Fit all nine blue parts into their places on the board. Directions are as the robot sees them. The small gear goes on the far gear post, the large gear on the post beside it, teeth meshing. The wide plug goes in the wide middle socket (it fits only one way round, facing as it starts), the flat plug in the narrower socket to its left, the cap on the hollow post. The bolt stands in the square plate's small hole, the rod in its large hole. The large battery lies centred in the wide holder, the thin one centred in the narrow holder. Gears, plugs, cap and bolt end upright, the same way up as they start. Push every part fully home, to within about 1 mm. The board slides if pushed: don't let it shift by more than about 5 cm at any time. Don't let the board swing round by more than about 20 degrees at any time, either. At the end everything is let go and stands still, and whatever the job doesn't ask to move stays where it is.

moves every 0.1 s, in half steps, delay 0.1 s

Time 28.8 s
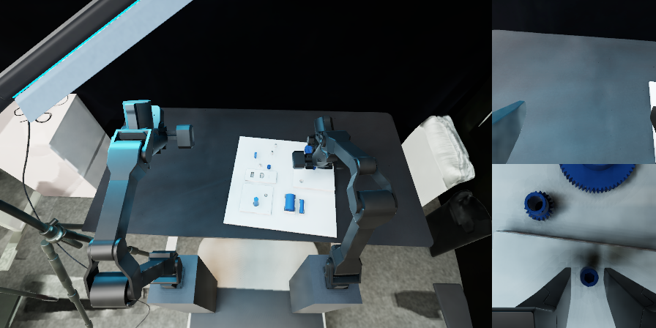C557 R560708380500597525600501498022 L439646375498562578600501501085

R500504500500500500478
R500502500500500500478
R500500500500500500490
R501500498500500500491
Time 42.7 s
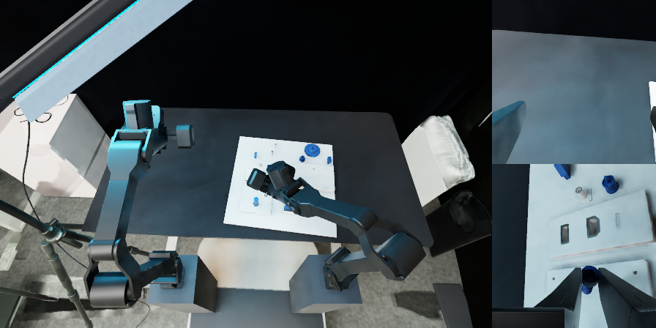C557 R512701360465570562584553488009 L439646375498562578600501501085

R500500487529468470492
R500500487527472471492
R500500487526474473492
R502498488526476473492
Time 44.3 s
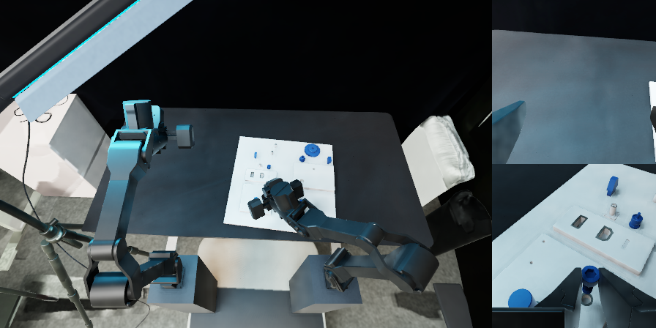C557 R513700355463557573590501544009 L439646375498562578600501501085

hold
R500502500
R500508500
R500510500
R500512500
R500510500
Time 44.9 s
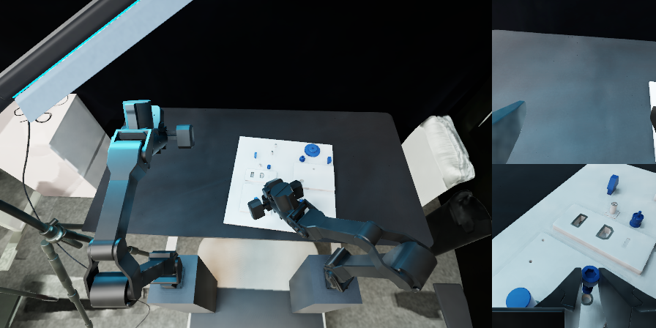C557 R513701355463557573590502544009 L439646375498562578600501501085

R500510500
R501512498
R501510498
R503512499
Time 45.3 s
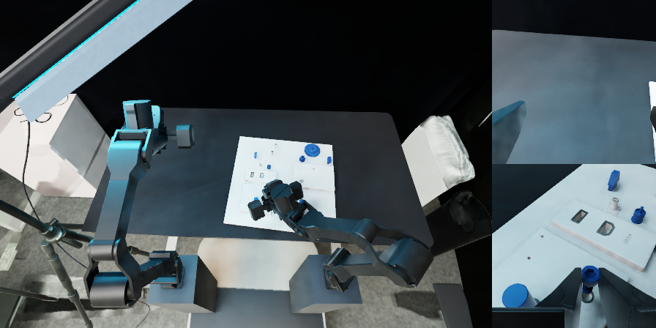C557 R513703355462557573590502545009 L439646375498562578600501501085

R500510500
R500512500
R500510500
R500506500
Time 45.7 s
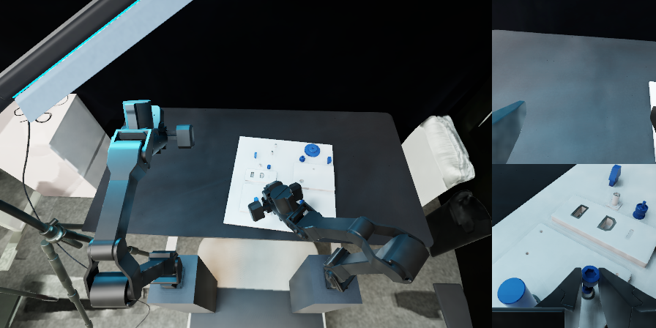C557 R513705355463557573590502544009 L439646375498562578600501501085

hold
hold
hold
R503500499499502497492
hold
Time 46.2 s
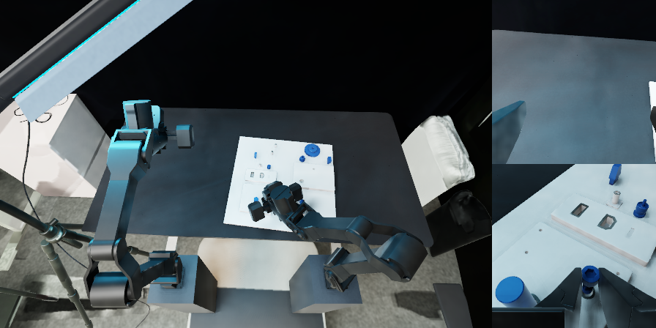C557 R513705355463557573590501544009 L439646375498562578600501501085

hold
hold
hold
hold
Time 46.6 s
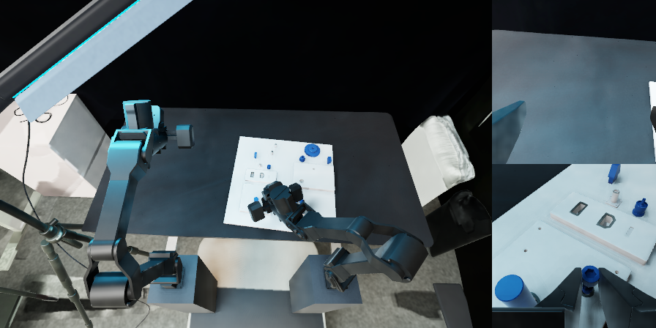C557 R513705354464557573590501544009 L439646375498562578600501501085

hold
hold
hold
R500504500
R500508500
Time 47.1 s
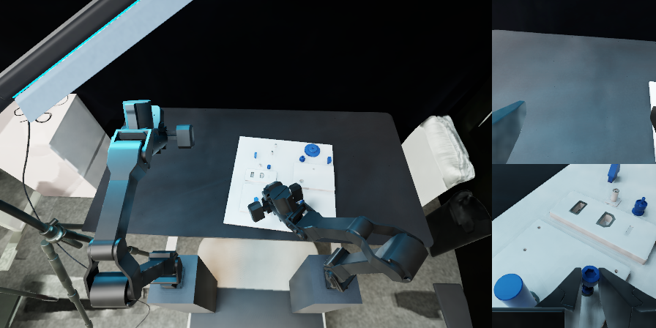C557 R513706354464558573590500544009 L439646375498562578600501501085

R500510500
R501510498
R501506498
hold
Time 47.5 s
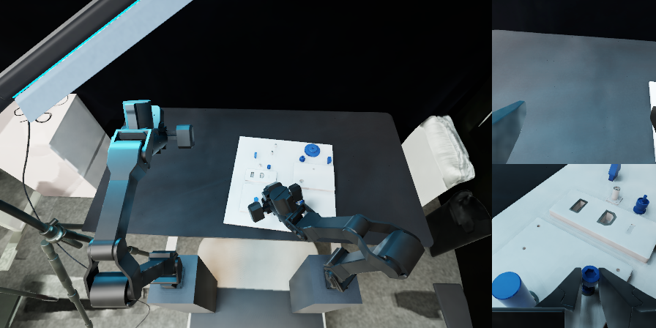C557 R513707355464557574590501544009 L439646375498562578600501501085

hold
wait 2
R500506500
R500510500
R500506500
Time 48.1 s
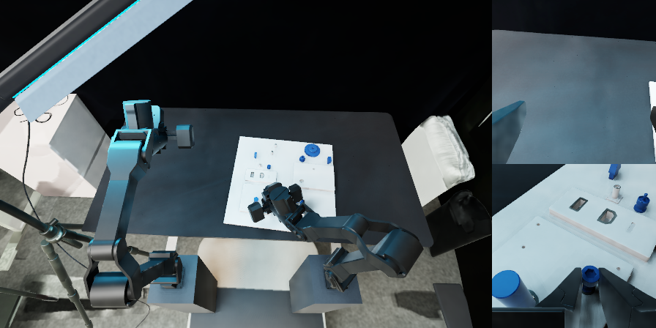C557 R513707355464557574590500544009 L439646375498562578600501501085

hold
hold
hold
R498502499
R500506500
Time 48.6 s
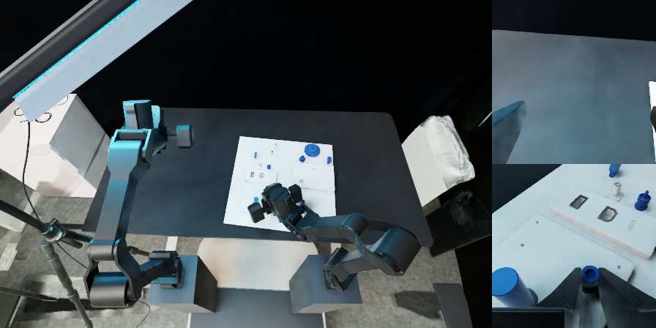C557 R513708355464557574590500544009 L439646375498562578600501501085

R500506500
R500504500
R500500500501500498514
R501500498501500498513
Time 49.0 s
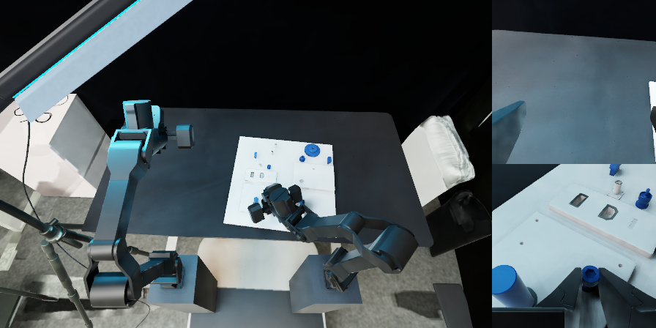C557 R513709355464557574590500544009 L439646375498562578600501501085

R500496500500500500512
R499494502
R499484502
R498474499
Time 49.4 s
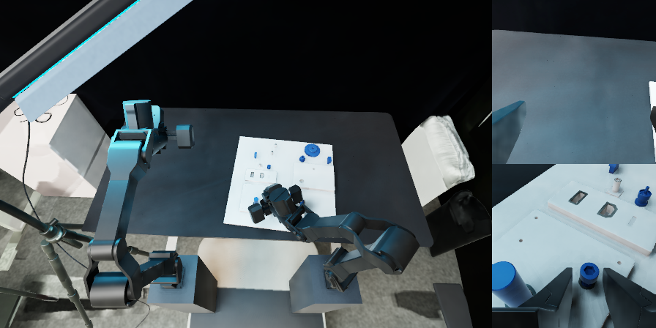C557 R513708354464558573590500544021 L439646375498562578600501501085

R499474502
R500482500
R500490500
R500494500
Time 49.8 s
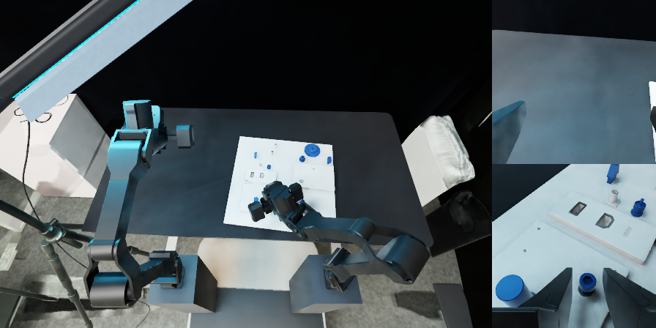C557 R513705354464558573590500544021 L439646375498562578600501501085

R499496502
R499496502
R499496502
hold
R497498503
R494498506498500499500
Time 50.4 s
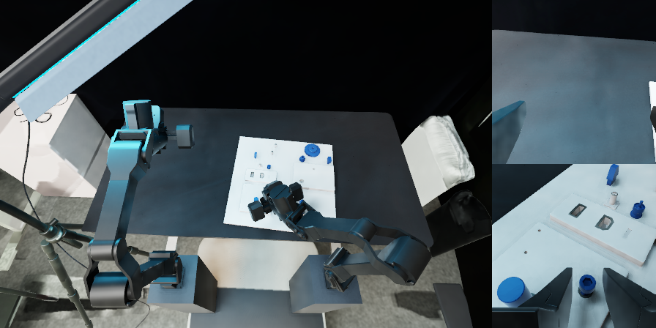C557 R513704354464558573590500544021 L439646375498562578600501501085

R491498514494502498500
R485494525490504499500
R483494532488506498500
R479494537486508497500
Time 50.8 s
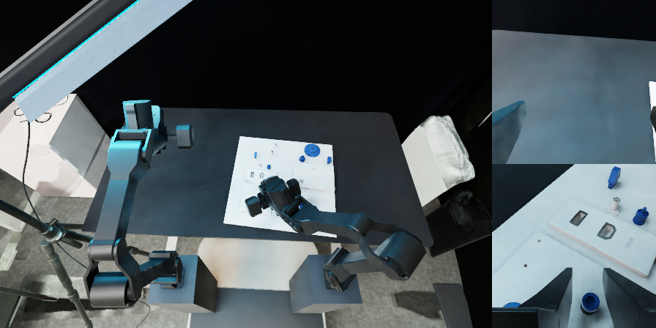C557 R511703358466561571591501542021 L439646375498562578600501501085

R477494543484510497500
R476492547484510497500
R477494549482512496500
R478494554480512497500
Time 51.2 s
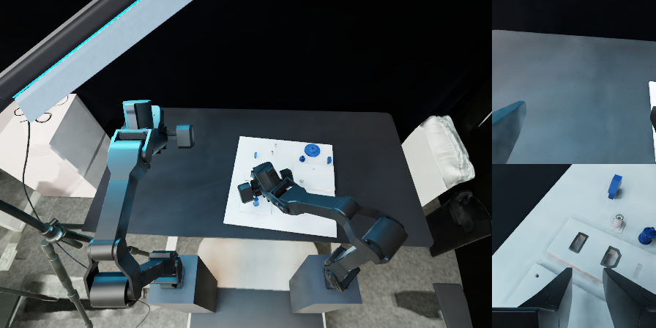C557 R506702367472569567593503536021 L439646375498562578600501501085

R480496554478514497500
R482496555478516497500
R482498553478516497500
R488498555478516497500
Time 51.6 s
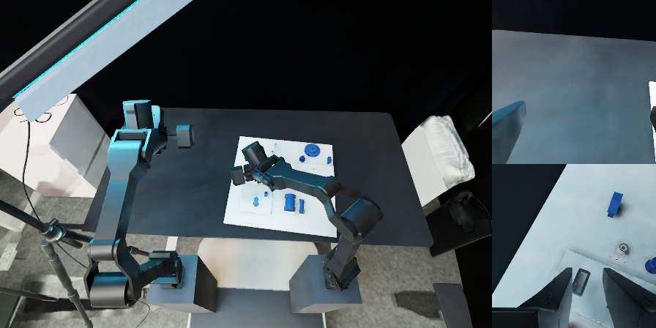C557 R502702378480579558597506525021 L439646375498562578600501501085

R493500552478518497500
R497502547479518495500
R499504542479518495500
R504502539480516496500
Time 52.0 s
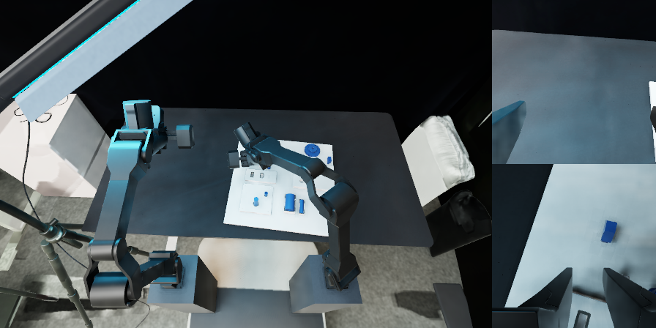C557 R501703388490588547599506512021 L439646375498562578600501501085

R505504535480516497500
R507506530482516498500
R509506524482516496500
R510506520484514497500
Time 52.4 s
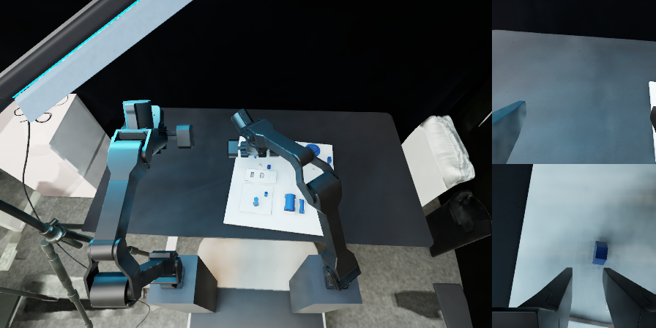C557 R502704394496593536600504499021 L439646375498562578600501501085

R509506516486512497500
R511506512488510498500
R509506509491510497500
R506504506494508498500
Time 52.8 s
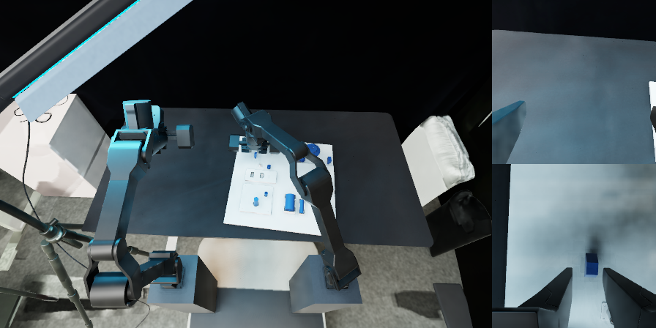C557 R504705397501596527600502491021 L439646375498562578600501501085

R505502504
hold
hold
hold
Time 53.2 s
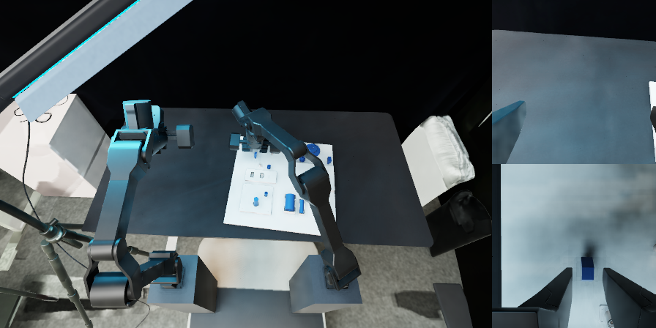C557 R505706398502597525599501488021 L439646375498562578600501501085

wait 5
R498510499
R500518500
R501520498498502499500
R500518500
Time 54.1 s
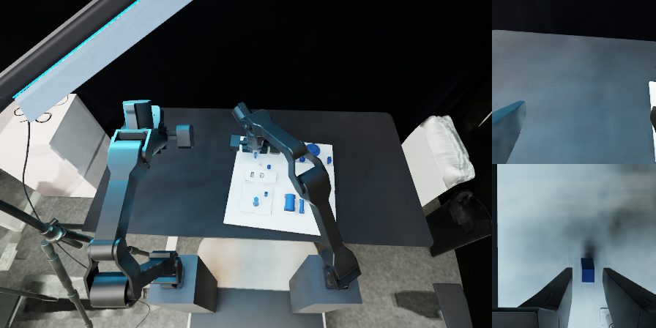C557 R505708398502597525599501488021 L439646375498562578600501501085

R500514500
R500512500
R500510500
R501506498500500500479
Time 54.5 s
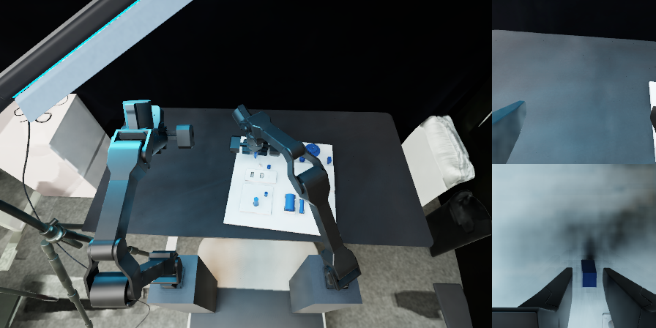C557 R505710398503597525599501488021 L439646375498562578600501501085

R501502498500500500479
R500500500500500500492
R500500500500500500494
R500498500500500500494
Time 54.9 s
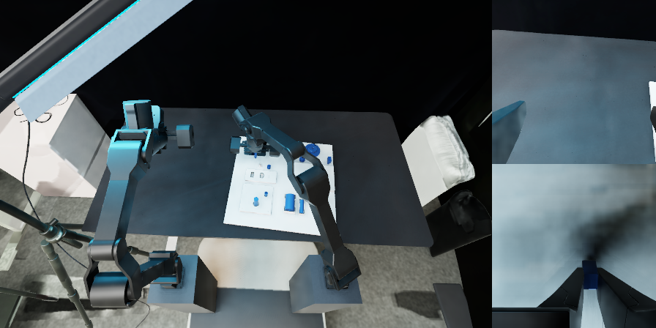C557 R505711398503597525599501488006 L439646375498562578600501501085

R500500500500500500494
R500488500
R500476500
R501470498
R501468498
R501482498
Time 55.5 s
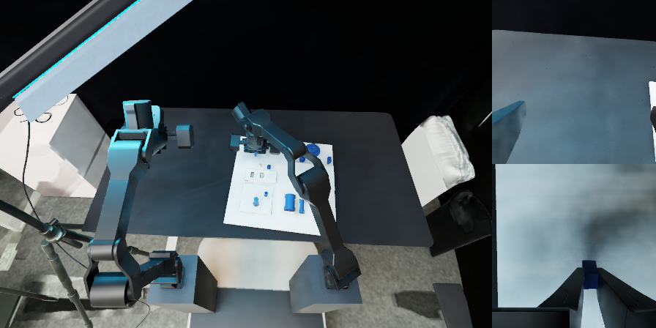C557 R505706398502597525599501488006 L439646375498562578600501501085

R500494500
hold
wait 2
R497500491
R490504467
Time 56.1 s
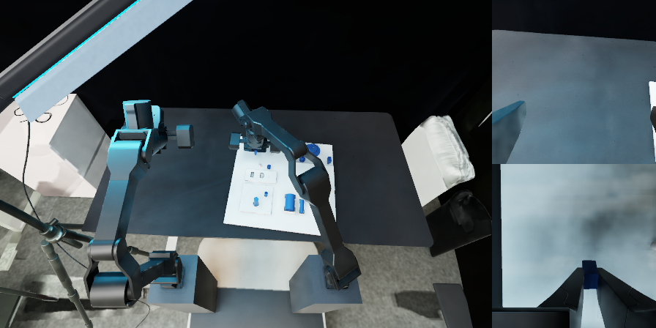C557 R505705397502597525599501488006 L439646375498562578600501501085

R480508439
R481512418499502502494
R486514411
R493514420
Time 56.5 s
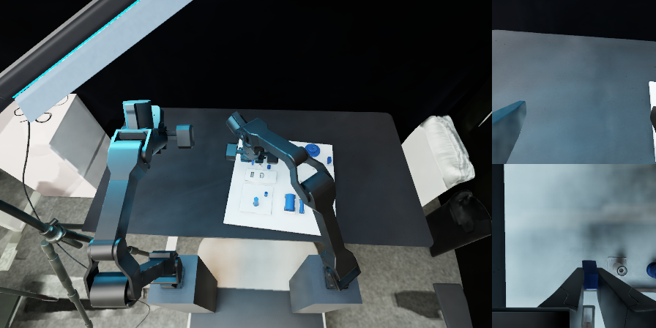C557 R502706385503597525599501487006 L439646375498562578600501501085

R499510447
R501504477
R501500496
hold
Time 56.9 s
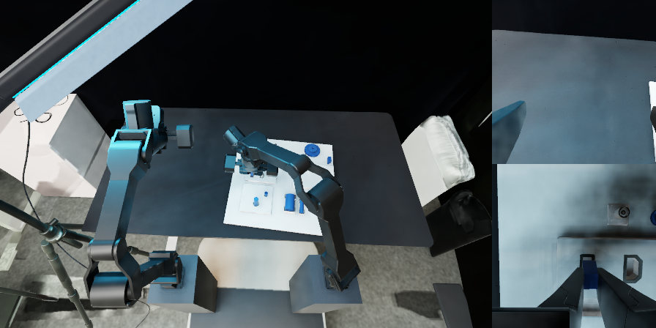C557 R501708375503597525599501487006 L439646375498562578600501501085

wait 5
R501500503
R500504500
R500502500
hold
hold
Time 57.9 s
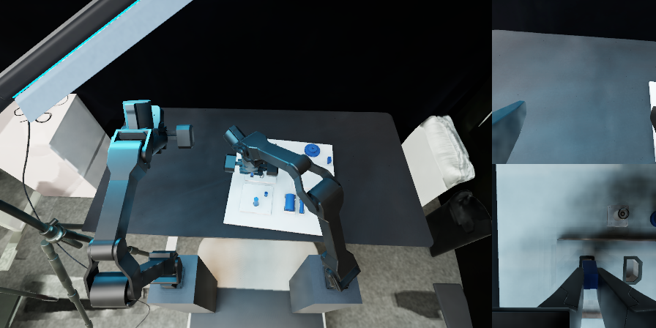C557 R502708376502597525599501487006 L439646375498562578600501501085

hold
R502504501
R500508500
R500510500
R500510500
R500506500
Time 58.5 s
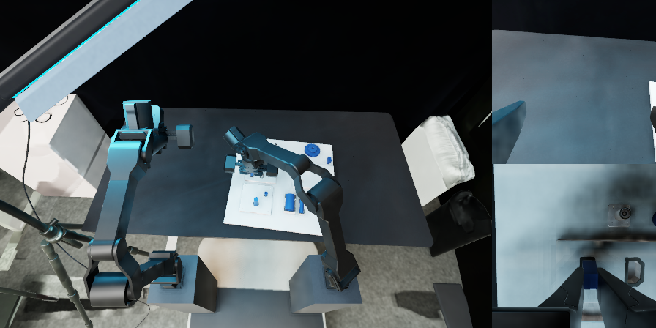C557 R502709376502597525599501487006 L439646375498562578600501501085

R501504498
hold
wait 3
R500506500
R500514500
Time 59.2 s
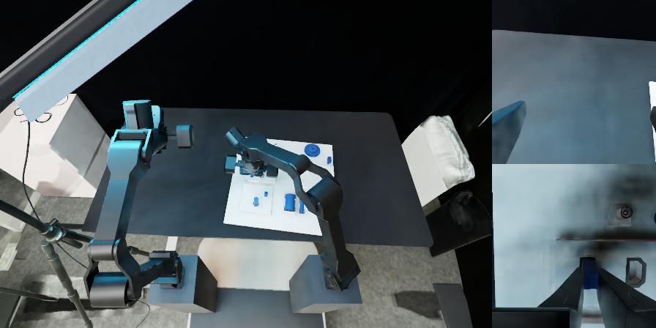C557 R502710376502597525599501487006 L439646375498562578600501501085

R500510500
R500506500
hold
R500500500498500499514
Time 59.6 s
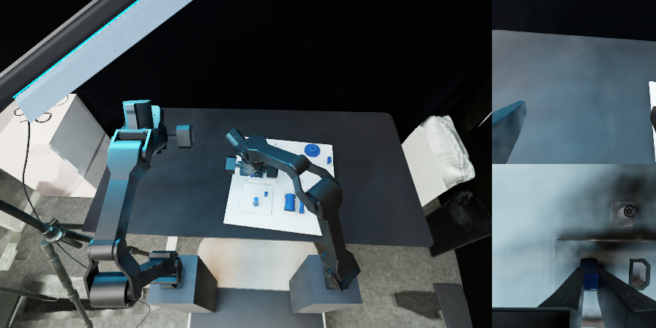C557 R501711376502597525599501487006 L439646375498562578600501501085

R500498500498500499513
R500496500500500500512
R500496500
R502486501
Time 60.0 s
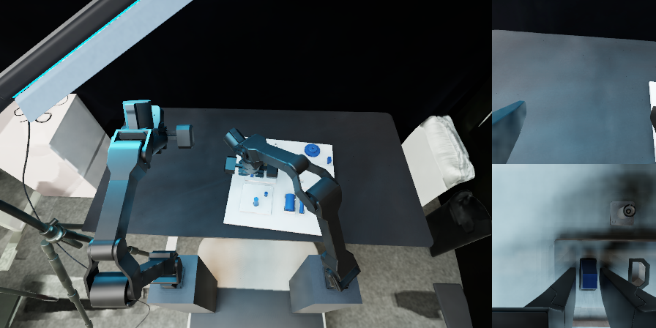C557 R502711376503597525599501487017 L439646375498562578600501501085

R500476500
R500470500500500500507
R500470500500500500507
R500478500
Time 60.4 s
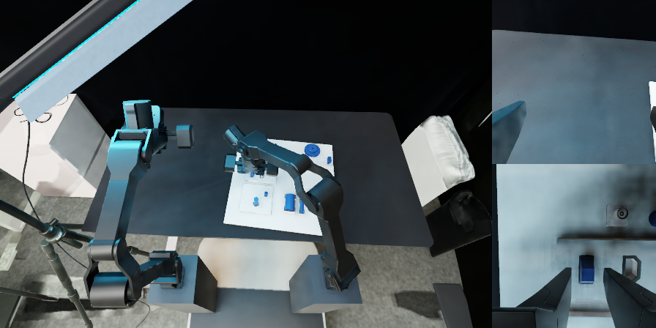C557 R502707376503597525599501487024 L439646375498562578600501501085

R500490500
hold
hold
hold
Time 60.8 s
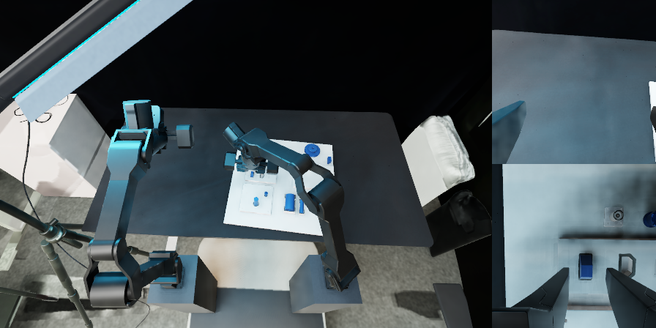C557 R502705376503597525599501487025 L439646375498562578600501501085

hold
R504502501
R512502508500492500500
R527504515498482499500
R537506523499474497500
R542506525501468498500
R546506526501466498500
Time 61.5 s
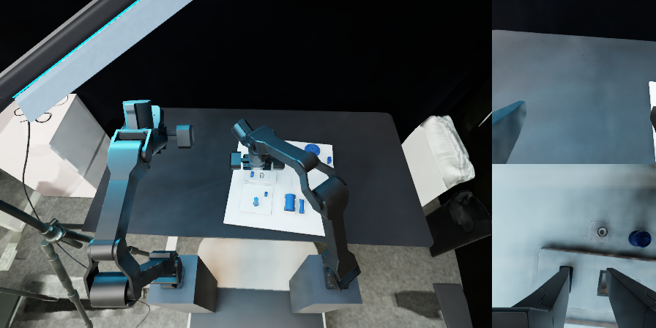C557 R507706379500597524600500500025 L439646375498562578600501501085

R547506524503468499500
R542506520503470499500
R533504515503476499500
R522502510500486500500
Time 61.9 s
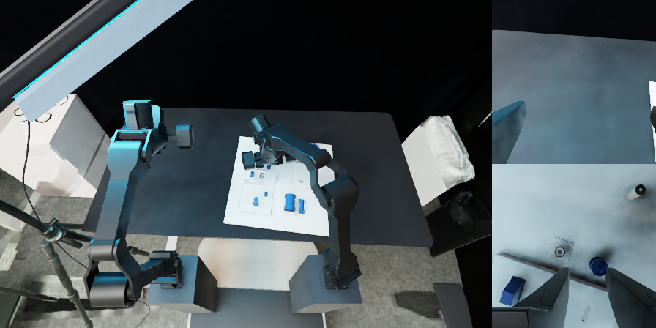C557 R516707384495597524598500521025 L439646375498562578600501501085

R507500504
hold
hold
hold
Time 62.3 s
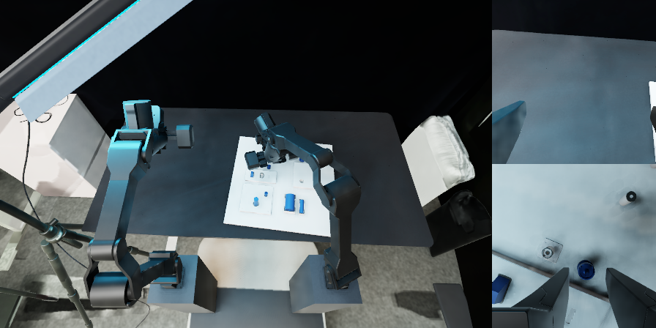C557 R518707385493597524597500525025 L439646375498562578600501501085

hold
R500510500
R500518500
R501522498
R501520498
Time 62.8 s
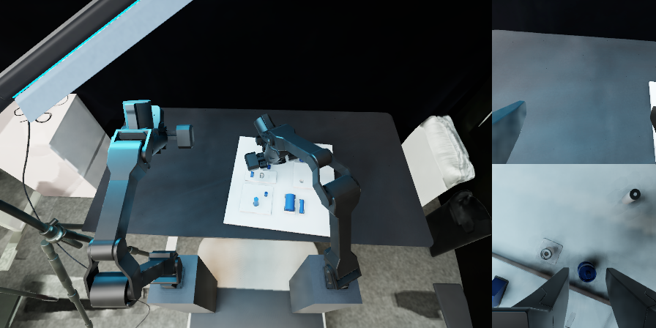C557 R518709385493597524597500525025 L439646375498562578600501501085

R500518500
R500512500
R500506500
R500506500
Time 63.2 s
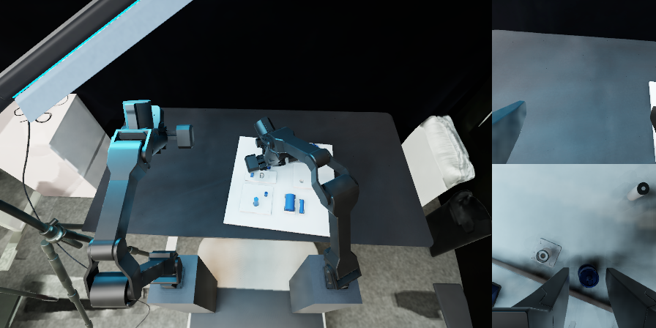C557 R518712384493597524597500525025 L439646375498562578600501501085

R501506498500500500474
R501504498500500500474
R500502500500500500488
R500500500500500500491
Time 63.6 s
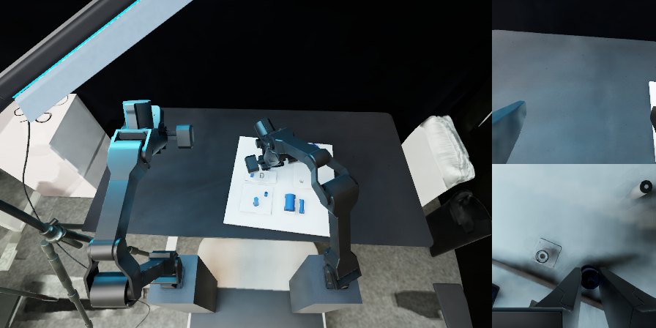C557 R518712384493597524597501525010 L439646375498562578600501501085

R500500500500500500491
R500500500500500500491
R502488501
R501476498
R501468498
R500468500
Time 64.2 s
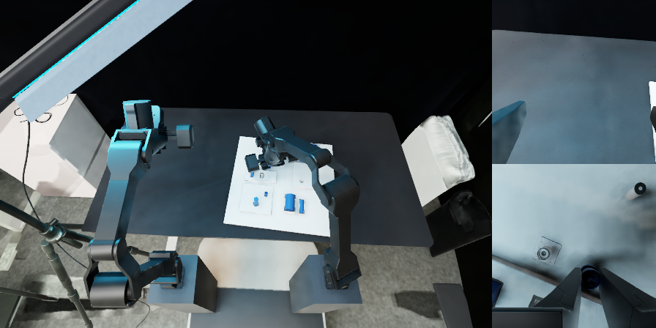C557 R518710384493597523597500525010 L439646375498562578600501501085

R502480501
R500492500
hold
hold
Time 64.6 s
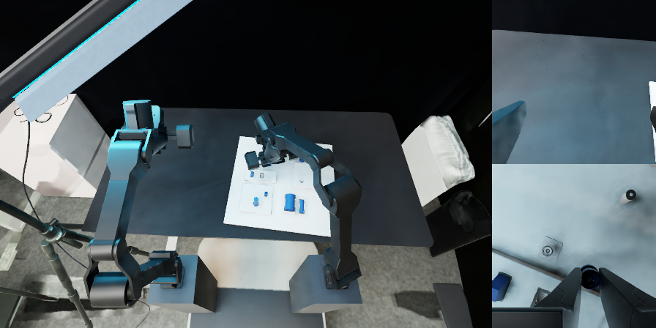C557 R518706384493597524597501525010 L439646375498562578600501501085

hold
R482500504500498500491
R448502510500492500491
R438504509500490500491
R465504505
R493502502
